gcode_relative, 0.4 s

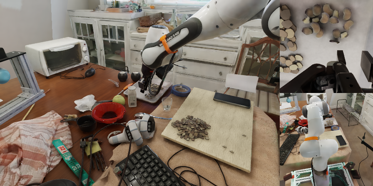R 782 -149 55, 23 -4 -97, -2 100 -5, 27. Camera 382 535 501, 46 -73 -51, -85 -53 0

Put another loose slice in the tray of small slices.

G91 G1 X-49.0 Y22.3 Z20.5 A0.5 B1.6 C-1.3 S26.8
